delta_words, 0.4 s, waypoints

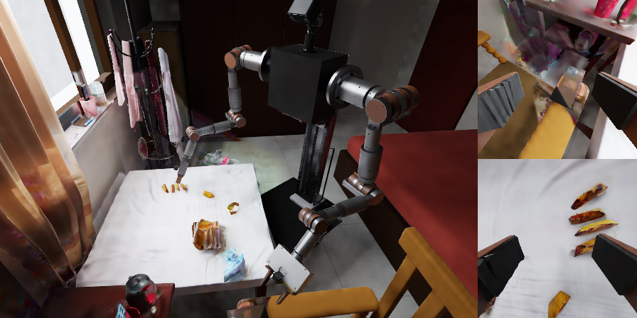R -361 985 1231, -38 90 -22, -7 21 98, 72. L 115 892 486, -59 67 -45, -61 0 79, 72. Base. Camera 1111, 0 56 83, 100 0 0

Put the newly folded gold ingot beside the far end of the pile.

R right 89 down 40 near 4 tipaway 2 cw 21 tipright 16 close 1 L tipaway 0
